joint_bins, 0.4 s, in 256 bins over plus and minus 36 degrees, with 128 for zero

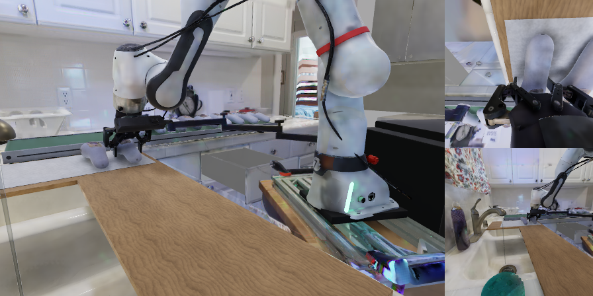R joints -17 22 -9 -123 -38 159 74, 569 -292 27, 16 -38 -91, 91 42 -2, 76. Camera 400 591 237, -16 -96 -22, -99 17 0

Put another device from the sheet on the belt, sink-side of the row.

129 127 127 127 126 129 132 90
